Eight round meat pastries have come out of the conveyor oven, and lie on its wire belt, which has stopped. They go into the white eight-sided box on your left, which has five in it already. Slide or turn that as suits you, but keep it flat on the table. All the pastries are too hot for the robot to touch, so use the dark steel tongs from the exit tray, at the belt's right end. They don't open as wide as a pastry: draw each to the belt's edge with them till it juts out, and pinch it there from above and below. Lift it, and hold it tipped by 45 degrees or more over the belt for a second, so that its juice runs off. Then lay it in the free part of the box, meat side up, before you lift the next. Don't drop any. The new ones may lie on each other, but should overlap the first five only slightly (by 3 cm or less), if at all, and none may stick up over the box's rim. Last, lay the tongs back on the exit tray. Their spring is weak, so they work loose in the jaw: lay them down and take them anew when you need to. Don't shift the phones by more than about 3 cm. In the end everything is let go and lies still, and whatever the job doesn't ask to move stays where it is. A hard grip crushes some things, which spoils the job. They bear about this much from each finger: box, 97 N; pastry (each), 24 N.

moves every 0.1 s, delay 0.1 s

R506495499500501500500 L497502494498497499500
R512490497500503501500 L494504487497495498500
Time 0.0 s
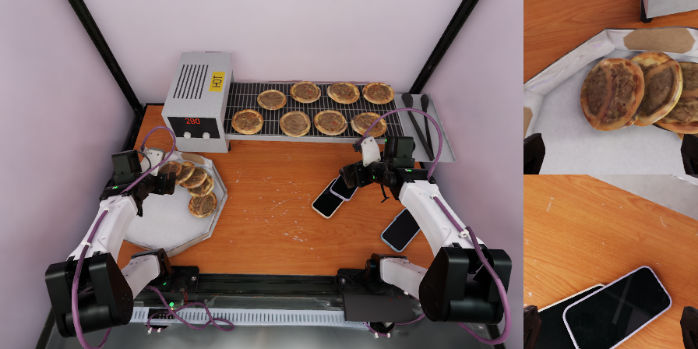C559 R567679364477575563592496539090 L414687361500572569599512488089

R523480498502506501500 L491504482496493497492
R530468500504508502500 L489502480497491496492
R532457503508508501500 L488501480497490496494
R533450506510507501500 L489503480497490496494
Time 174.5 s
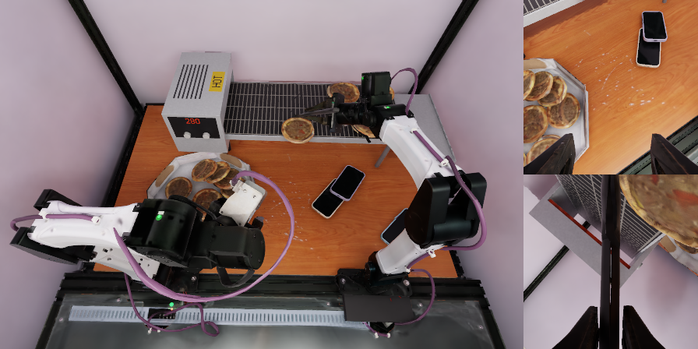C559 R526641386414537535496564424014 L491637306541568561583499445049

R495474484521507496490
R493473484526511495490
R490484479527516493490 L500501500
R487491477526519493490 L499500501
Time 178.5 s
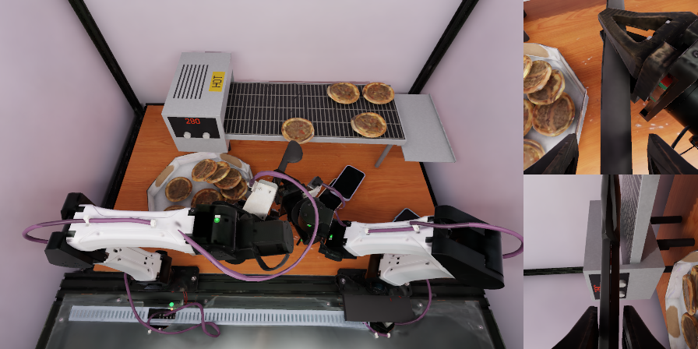C559 R505655346457504590499600494014 L498655317528567569594497465044

L500502499
hold
hold
hold
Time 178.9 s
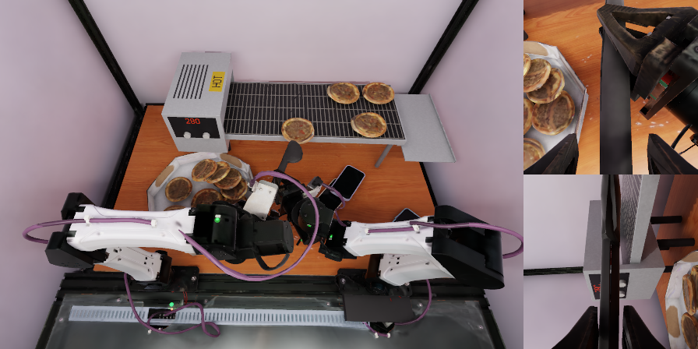C559 R505655346457504590499600494014 L498656317528568568594497465044

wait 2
R500501500500500500505 L500499500500500500495
L499499500500500500495
L500499500500500500490
L500499500500500500490
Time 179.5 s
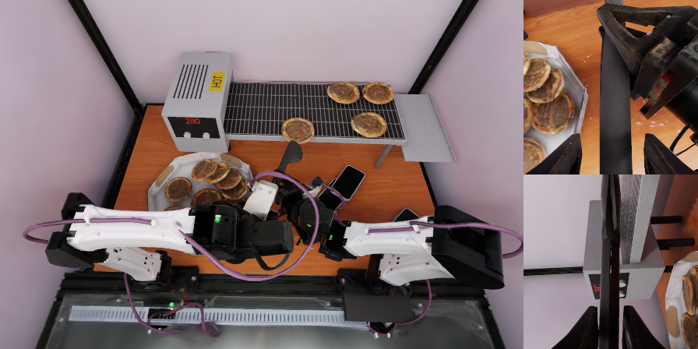C559 R505655346457504590499600494014 L498656316528568568594497465040

L499499500500500500490
L500499500500500500490
L500499500500500500490
L500500500500500500490
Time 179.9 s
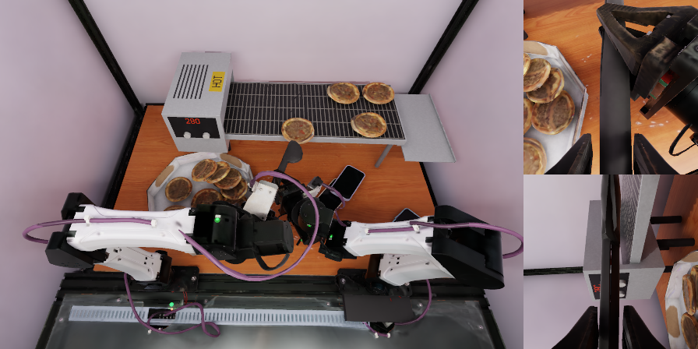C559 R505655346457504590499600494014 L498656316528568568594497465024

L500499500500500500490
L498499500501500500491
L498499500501500500491
L498500501501499500495
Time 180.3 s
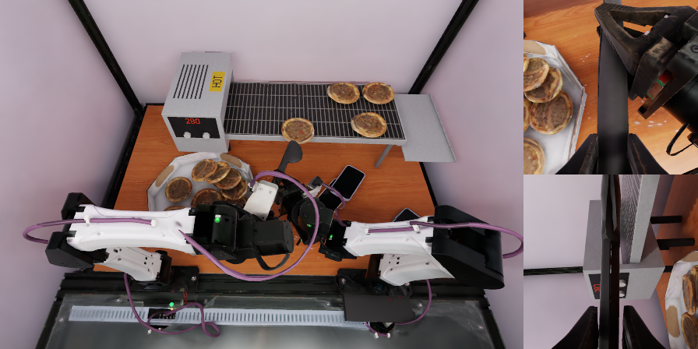C559 R505655346457504590499600494014 L499656316528568568594496465018

L498499501501499500495
R500501500500500500514 L498499500501499500495
R500502501500501500509 L499499500501500500505
R500504501500501500540
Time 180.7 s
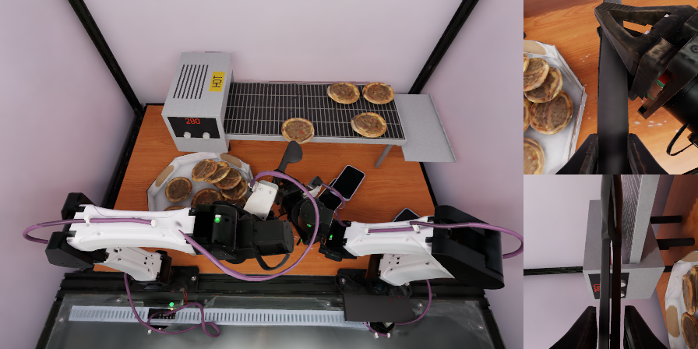C559 R505655346457505590499600494020 L499656316528568568594496465018

R501504502501502501535 L500500500
R502502502501502501532
R503500504501503502510 L501501498
R504495506501502503500 L504501500
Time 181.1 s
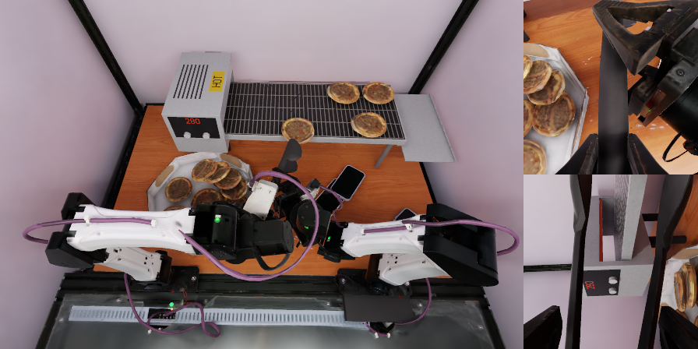C559 R504658346456506589501600494063 L498656317527567569594497465018

R504496509 L507501503499502499500
R507497515 L510501510
R509497521 L513502517
R510499523501502502495 L515506519499501497500
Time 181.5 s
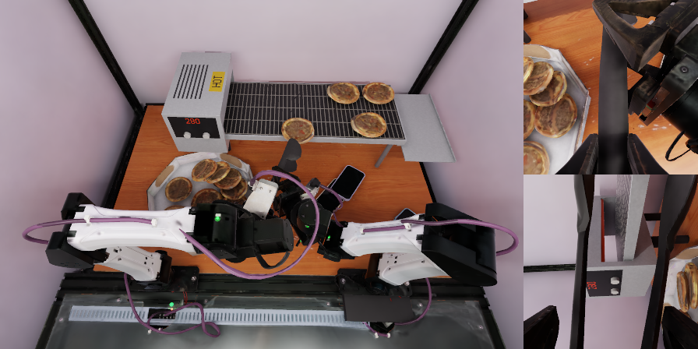C559 R504658347456505589500600494065 L498656318527567569594498465018

R509501521501502501495 L515510516
R506502515501501501490 L513511510
R505501512501501501490 L512511507
R505499510502501502490 L511511506498502499500
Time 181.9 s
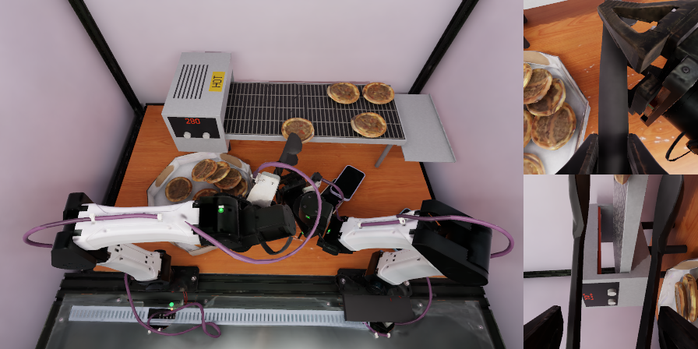C559 R506660352457507590501600493057 L500657323527566570594498466018

R505497510502501502490 L510511506498502499500
R505497510502501502493 L510511505498502499500
R506495510 L510508506
R506494511502502502500 L510505507498501498500
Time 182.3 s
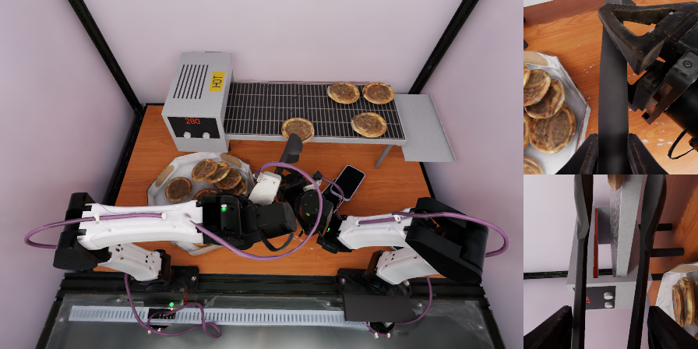C559 R507661354456507590501600493046 L500659325526566570594499466018

R506493510502502502500 L509504506498501498500
R505493508502502502500 L508504504
R504492507502502502500 L508504503
R504492506502502502500 L507503502
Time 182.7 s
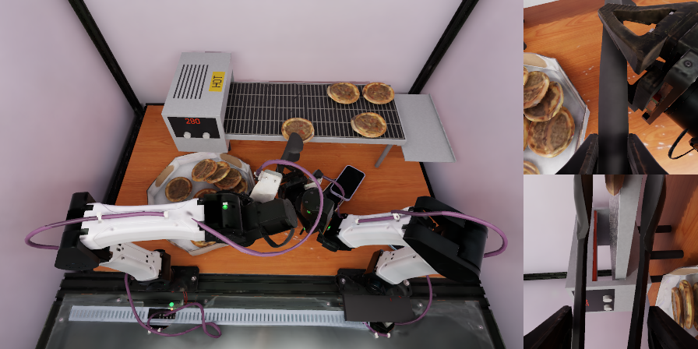C559 R507662355456507590501600493046 L501660326527566570594498466018

R504492506502502502500 L507503502
R503492505502501502500 L506503501
R501492503 L505503499
R500493502 L503503498
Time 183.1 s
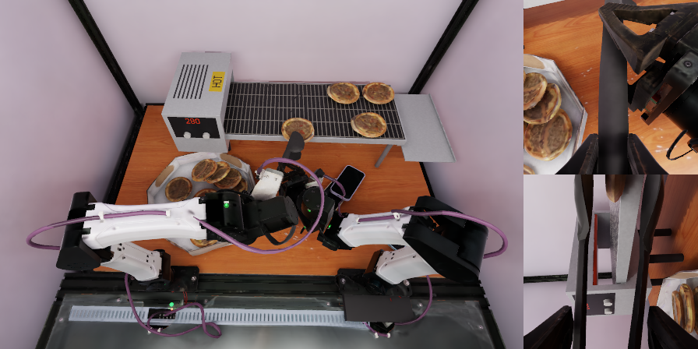C559 R509662356458507590500600493046 L502660327527566570594497466018

R499493501 L502502497
R499494500 L502502497
R499496500 L502501498
R499496500 L502501498
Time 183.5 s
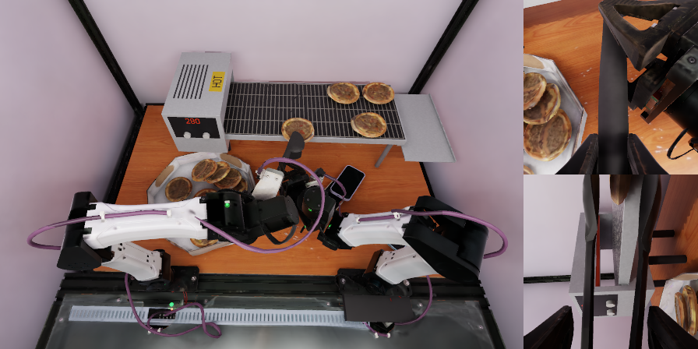C559 R509661357458506591500600494046 L502660328527566570594497466018

R499496500 L502501498
R499497500 L502501498
R499497500 L502501498
R499497500 L501500498
R499497500
R499497500
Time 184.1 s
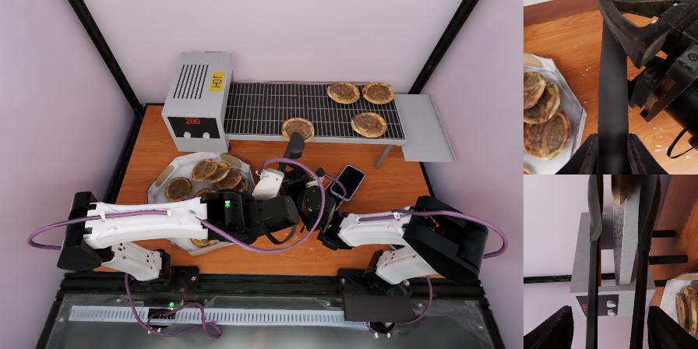C559 R509661357458505591500600494046 L502661327527567569594497466018

R499497500
R499498500
R499498500
R499498500
R499498500
R499498500
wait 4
R500500500500500500495
R500500500500500500495
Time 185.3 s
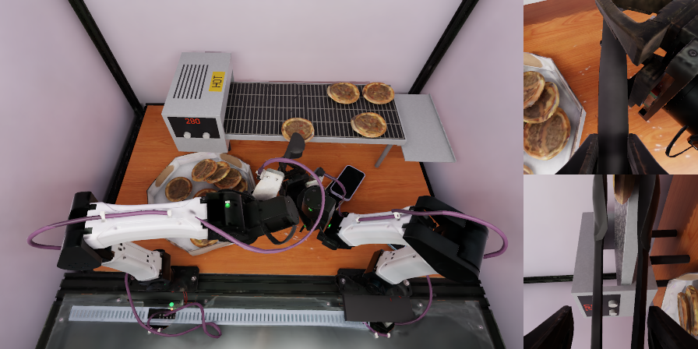C559 R509660357458505591499600494046 L502661327527567569594497466018

R500500500500500500490
R500500500500500500490
R500500500500500500490
R500500500500500500490
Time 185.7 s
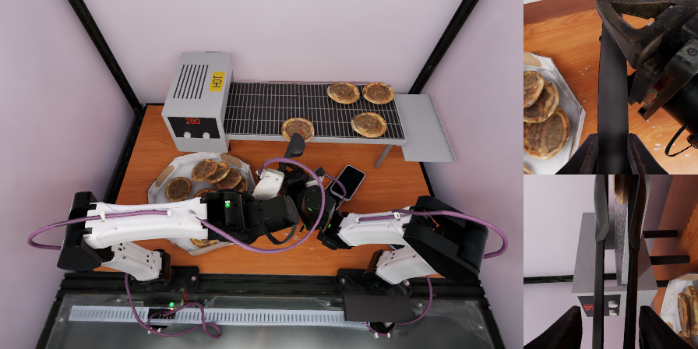C559 R509660357458505591499600494034 L502661327528567569594497465018

R500500500500501500490
R500500500500500500490
R500500500500500500490
R501500501500500500490
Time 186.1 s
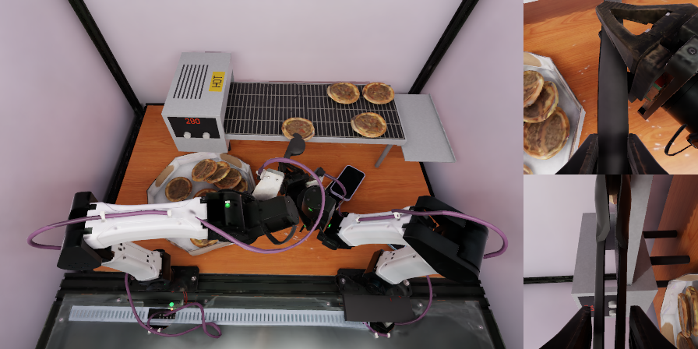C559 R509660357458505591499600494021 L502661327528567569594497465018

R500501500500500500492
R500501500500500500493
R500501500500500499495
R500501500500500499495
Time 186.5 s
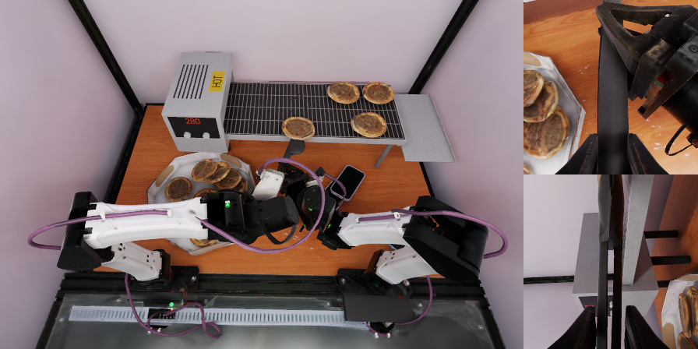C559 R509660357458504591499600495017 L502661327528567568594497465018

R500501500500500499505 L497497498500499501514
R500502500 L494495495500499502506
R501498501498499496500 L489483487500503503524
R502495501496498493500 L485470480501508504516
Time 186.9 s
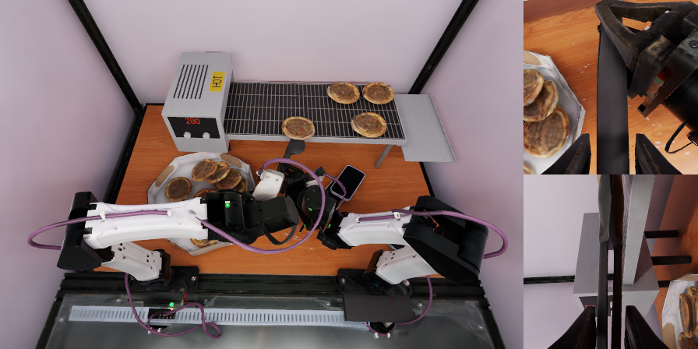C559 R509660357458504591499600495017 L502661326527568568593498465029

R502495501496497492500 L486467482502508503513
R504485504496496490500 L481455481503513503506
R505483506495495486500 L476452479503518505506
R503487505493492481500 L474462478503522509505
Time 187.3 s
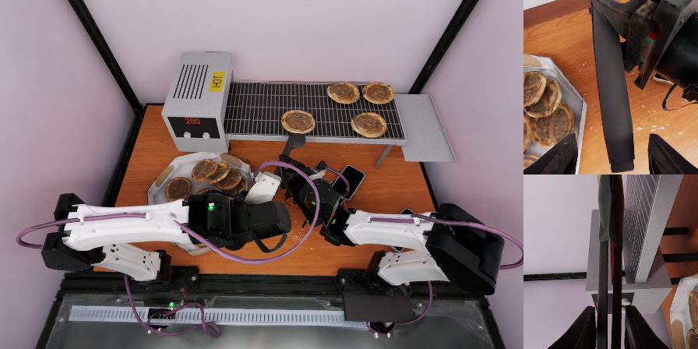C559 R509652358456505590500600495017 L499653320533569565589499455047

R500492502492489479500 L473472479503523511500
R496506500491487475500 L471491483503523516500
R493518499489485472500 L472504485503524519500
R493521499488484471500 L471512485503525520500
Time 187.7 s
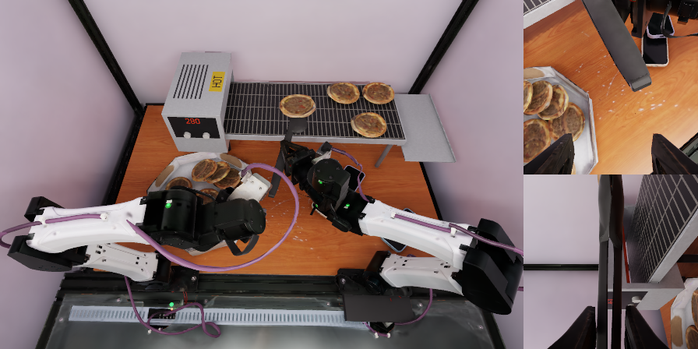C559 R509641360450511586511599494017 L492645314542570558578505437050

R494517499489484471500 L469517485502526521500
R495512500490484472500 L468519485502526522500
R494511500491484473500 L469518486502526521500
R494514500490484472500 L469519486502525521500
